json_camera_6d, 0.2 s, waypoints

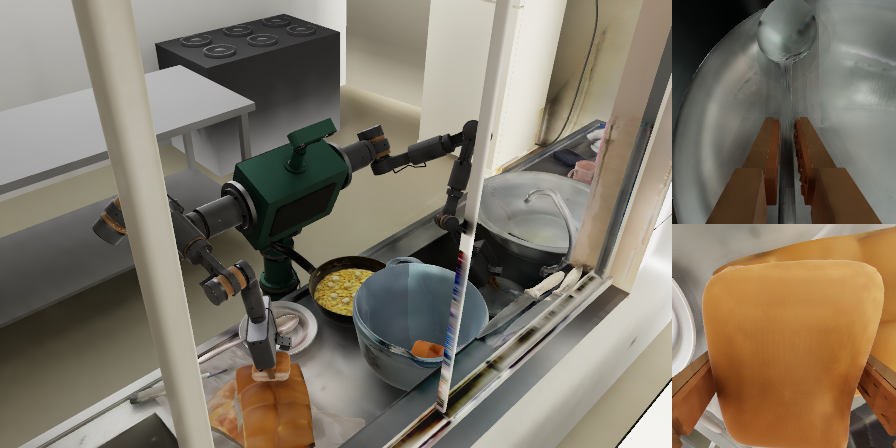R -149 324 1374, 14 81 57, 6 57 -82, 59. L 534 210 1976, 59 76 28, -48 61 -64, 8. Base. Head 0 50. Camera 1188, 0 -83 -56
{"right": {"position": [-0.149, 0.324, 1.374], "rotation": [0.989, -0.147, -0.033, 0.057, 0.569, -0.821], "gripper": 0.059}, "left": {"position": [0.534, 0.210, 1.976], "rotation": [0.647, -0.246, -0.722, -0.477, 0.607, -0.635], "gripper": 0.008}, "base": [0.000, 0.000, 0.000], "head": [0.000, 0.872]}

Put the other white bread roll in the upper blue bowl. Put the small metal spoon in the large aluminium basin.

{"right": {"position": [-0.104, 0.241, 1.335], "rotation": [0.987, -0.085, -0.138, -0.066, 0.568, -0.821], "gripper": 0.058}, "left": {"position": [0.480, 0.159, 1.936], "rotation": [0.645, -0.250, -0.723, -0.481, 0.603, -0.637], "gripper": 0.000}, "base": [0.000, 0.000, 0.000], "head": [0.000, 0.858]}
